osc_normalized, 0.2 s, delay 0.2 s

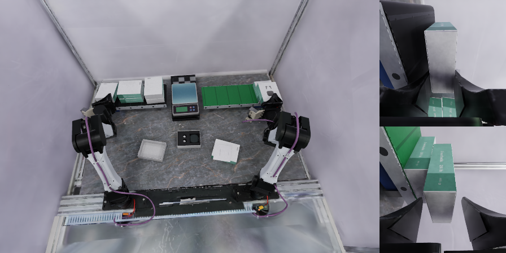R 442 -454 126, 100 4 -4, 4 -1 100, 71. L 531 417 108, 94 32 -15, 16 0 99, 36. Camera -175 2 968, 50 -2 -87, -6 -100 -2

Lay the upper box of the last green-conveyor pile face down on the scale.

[0.000, 0.000, 0.000, 0.000, 0.000, 0.000, 1.00, 0.000, 0.003, 0.000, 0.000, 0.000, 0.000, -0.26]
